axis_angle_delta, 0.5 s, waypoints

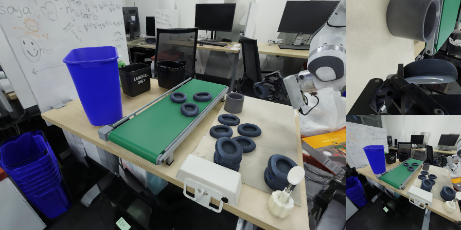R 608 -296 126, 85 11 -52, 49 21 85, 73. Camera 180 481 465, 72 -45 -53, -53 -85 0

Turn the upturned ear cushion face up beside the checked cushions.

position: -0.9 3.6 3.1; rotation: 0.95 0.06 -0.29 29.1; gripper: 5.6
